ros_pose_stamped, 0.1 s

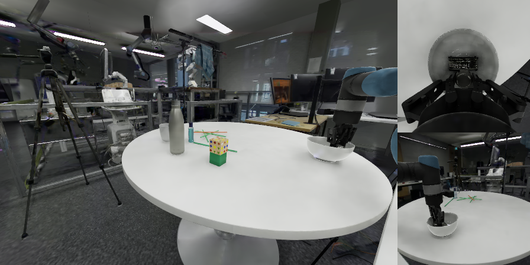R 324 -211 62, 1 -1 -100, -26 -97 0, 42. Camera 175 566 270, 81 -52 -26, -54 -84 1
pose: {position: {x: 0.3235, y: -0.2106, z: 0.0619}, orientation: {x: 0.991, y: -0.130, z: 0.005, w: 0.003}}
gripper: {position: 0.0417}

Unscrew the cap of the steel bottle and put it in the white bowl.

pose: {position: {x: 0.3234, y: -0.2095, z: 0.0569}, orientation: {x: 0.992, y: -0.130, z: 0.002, w: 0.001}}
gripper: {position: 0.0567}
